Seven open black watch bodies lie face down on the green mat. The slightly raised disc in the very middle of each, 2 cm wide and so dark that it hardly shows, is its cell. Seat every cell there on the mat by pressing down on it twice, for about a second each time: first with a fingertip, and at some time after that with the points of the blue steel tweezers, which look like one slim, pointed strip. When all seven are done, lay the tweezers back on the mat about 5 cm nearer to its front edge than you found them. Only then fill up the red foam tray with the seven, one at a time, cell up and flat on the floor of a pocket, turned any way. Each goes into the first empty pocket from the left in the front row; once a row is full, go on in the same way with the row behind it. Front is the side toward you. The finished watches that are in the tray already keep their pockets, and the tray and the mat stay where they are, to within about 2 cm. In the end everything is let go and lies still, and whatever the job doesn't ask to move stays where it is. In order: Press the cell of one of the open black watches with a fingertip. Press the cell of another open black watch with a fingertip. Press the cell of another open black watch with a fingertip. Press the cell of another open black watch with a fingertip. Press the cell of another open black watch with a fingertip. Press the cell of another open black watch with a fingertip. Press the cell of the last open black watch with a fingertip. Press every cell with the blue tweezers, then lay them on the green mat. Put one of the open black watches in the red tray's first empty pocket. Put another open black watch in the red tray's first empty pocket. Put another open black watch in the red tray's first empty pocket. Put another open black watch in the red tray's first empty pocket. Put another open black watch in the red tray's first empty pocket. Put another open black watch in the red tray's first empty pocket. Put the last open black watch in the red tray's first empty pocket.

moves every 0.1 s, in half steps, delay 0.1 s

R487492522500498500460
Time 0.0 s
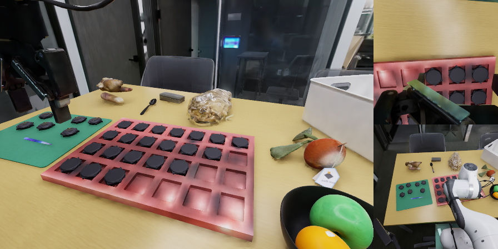C527 R442531320496600499408497538084e384445218

R473484545500498500460
R460476569500498498460
R451470588500498498460
R448466596500498500460
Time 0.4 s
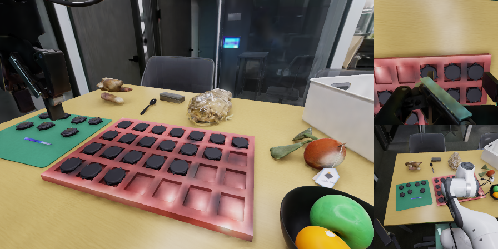C527 R438529324497600499407498537060e385444219

R463474573500500502460
R465476576500502502460
R463474577500502502462
R455470588502500502471
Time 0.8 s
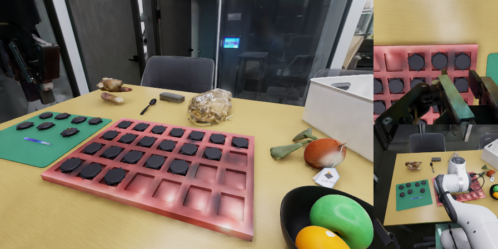C527 R432526334498600499406499535025e389440225

R463476571502500502480
R461476575502500502488
R458474579
R451470590
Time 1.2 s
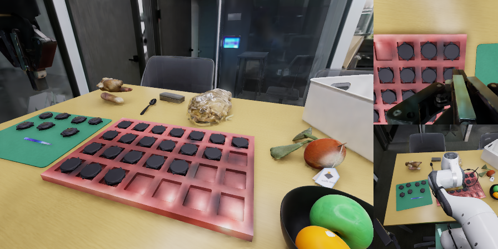C527 R427523343499600499406499534000e391437231

R461476573
R459476577500502502500
R456474579
R449470590500500502500
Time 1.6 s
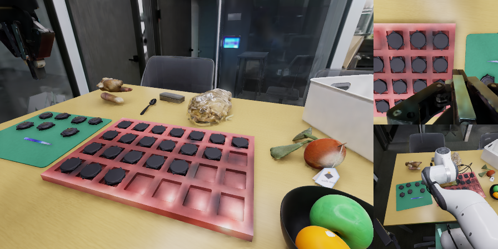C527 R422520352499600500406499533000e393435237

R459476571
R457476573
R457474575
R449468584498500502500
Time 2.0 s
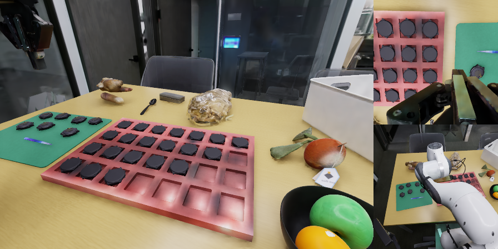C527 R416517362500600500405500532000e396433245

R458474565
R456474566
R456474568
R453468576
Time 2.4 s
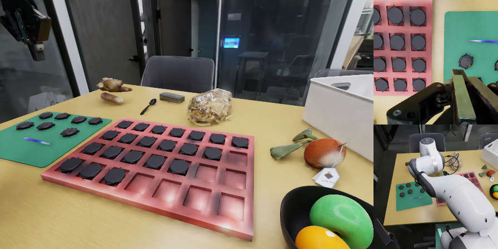C527 R410513372500600502405499531000e398432253

R463474559
R465474562494500499500
R466474566494498497500
R463470571494498497500
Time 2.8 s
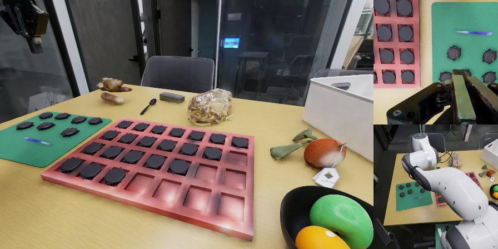C527 R404510382498600502405498531000e400431261

R469474558494500497500
R474478553494500497500
R479480545494500497500
R482480542494500497500
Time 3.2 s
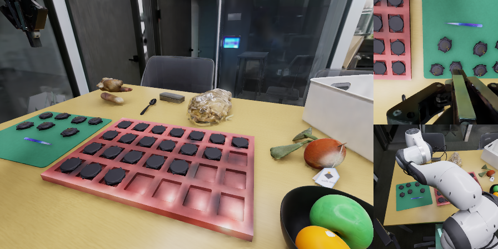C527 R398507390498600502405497530000e402432269

R485482536495502495500
R487484531495502495500
R490486525495502495500
R491488521494502497500
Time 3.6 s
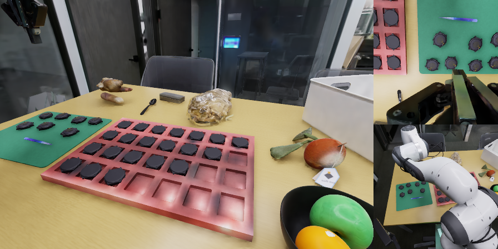C527 R396506395498600502404498529000e403433274

R493488519494502497500
R493488517495502495500
R493488517495500495500
R496490512495500495500
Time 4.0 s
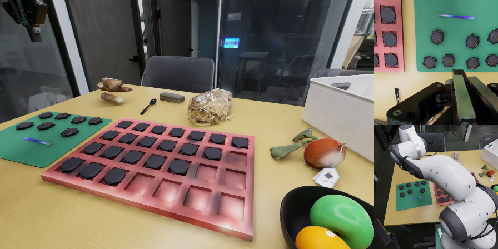C527 R394505398498600502404498529000e404433277

R499492508495502495500
R503494505497502495500
R504494501497502495500
R504494499
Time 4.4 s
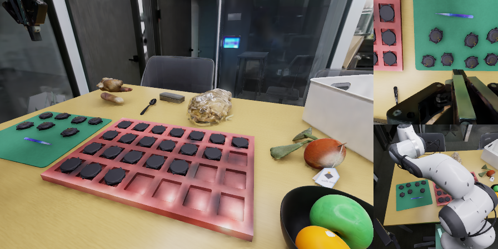C527 R393504400498600501404498529000e404434279

R504494499
R502494500
hold
hold
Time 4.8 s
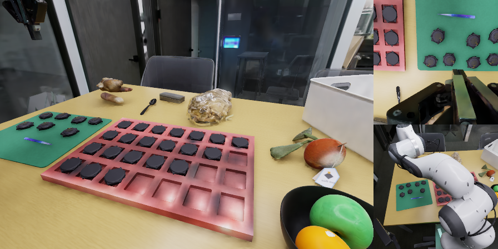C527 R394504399500600500404500529000e404434279

hold
hold
hold
hold
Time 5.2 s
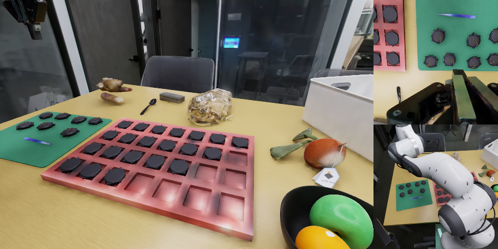C527 R394504400500600500404500530000e404434280

hold
R490524501500484500500
R481546503500466500500
R471574506500456500500
R468592510502454500500
R468598514504456501500
